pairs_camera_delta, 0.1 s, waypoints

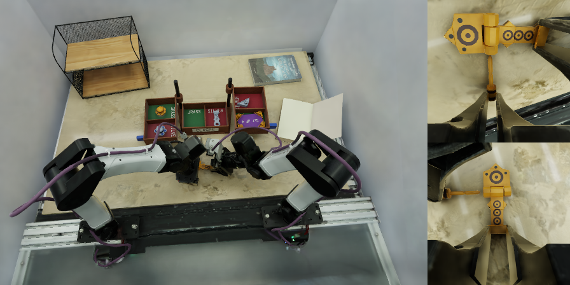R -5 90 949, -82 11 56, 20 -86 46, 22. L -71 140 920, 24 28 93, 97 2 -25, 11. Camera 902, -1 -47 -88

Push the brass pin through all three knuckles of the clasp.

R: position x=+0 y=+0 z=+0 rotation rx=-0.1 ry=-0.3 rz=-0.2 grip=-22 | L: position x=+1 y=-8 z=+5 rotation rx=+0.5 ry=+1.5 rz=+2.8 grip=-11
